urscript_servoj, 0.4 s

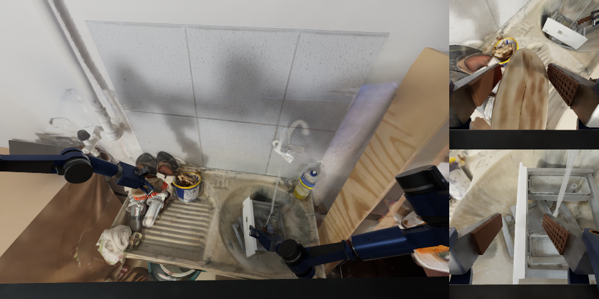R joints -58 83 -67 -28 47 139, 400 -159 6, 68 26 -69, 3 -94 -33, 60. L joints 31 32 -99 -90 18 15, 503 276 220, 29 -49 -82, -86 -51 0, 66. Torso joints 417. Base. Camera 21 -2 905, 71 -1 -71, -1 -100 0
servoj([-1.0074, 1.4525, -1.1677, -0.4884, 0.8147, 2.4345]) # right
rq_move(53) # right
servoj([0.5450, 0.5505, -1.7271, -1.5700, 0.3153, 0.2596]) # left
rq_move(32) # left
set_torso([0.417])
set_base([0.000, 0.000, 0.0000])

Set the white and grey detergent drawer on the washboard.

servoj([-1.0403, 1.5134, -1.1130, -0.5475, 0.8661, 2.4447]) # right
rq_move(51) # right
rq_move(69) # left
set_base([0.000, 0.000, -0.0005])
